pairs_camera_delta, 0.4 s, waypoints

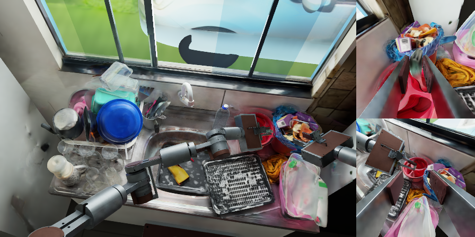R 470 77 1090, -41 -23 88, 85 -45 27, 41. L 392 57 1251, 86 -2 51, 15 97 -21, 20. Camera 1299, 0 -51 -86

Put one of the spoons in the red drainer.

R: position x=+0 y=+0 z=+0 grip=+1 | L: position x=+0 y=+5 z=+8 rotation rx=+0.0 ry=+0.3 rz=+0.1 grip=-12
